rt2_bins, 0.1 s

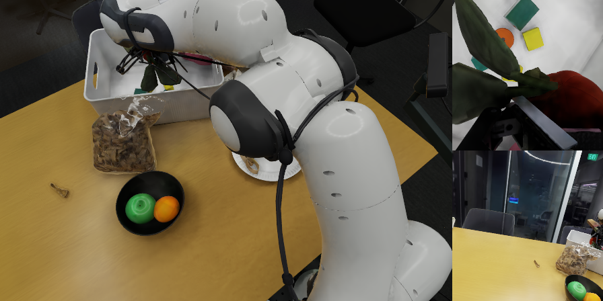R 801 -92 127, 21 -4 -98, 98 -5 21, 64. Camera 127 204 763, 37 -32 -87, -66 -75 0

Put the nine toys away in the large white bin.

0 128 128 124 128 129 128 185
